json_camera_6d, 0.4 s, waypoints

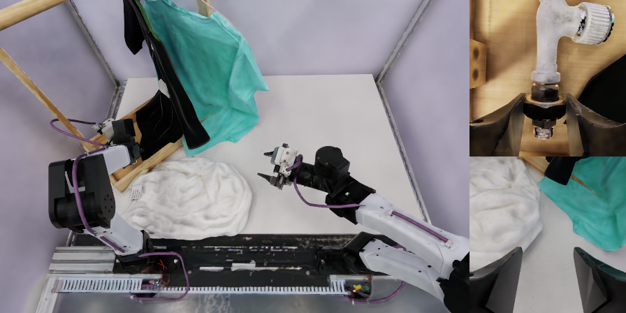R 84 23 738, -88 -25 41, 32 -94 11, 56. L -385 -3 953, -50 -7 86, 67 -66 34, 40. Camera 856, -3 -49 -87
{"right": {"position": [0.084, 0.023, 0.738], "rotation": [-0.360, -0.228, -0.905, 0.321, -0.941, 0.109], "gripper": 0.056}, "left": {"position": [-0.385, -0.003, 0.953], "rotation": [-0.546, -0.751, -0.372, 0.673, -0.658, 0.339], "gripper": 0.040}}

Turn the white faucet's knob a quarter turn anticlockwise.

{"right": {"position": [0.084, 0.023, 0.738], "rotation": [-0.361, -0.229, -0.904, 0.320, -0.941, 0.110], "gripper": 0.056}, "left": {"position": [-0.384, 0.001, 0.956], "rotation": [-0.543, -0.758, -0.362, 0.677, -0.650, 0.344], "gripper": 0.000}}
